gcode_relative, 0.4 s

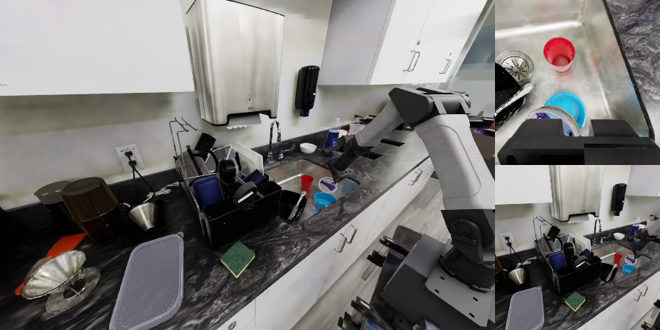R 402 -273 165, 43 -25 -87, -28 -95 14, 5. Camera 84 463 620, 75 -47 -47, -53 -84 -1

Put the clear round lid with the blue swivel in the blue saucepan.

G91 G1 X3.5 Y-6.9 Z-15.7 A0.6 B0.1 C-2.2 S0.0
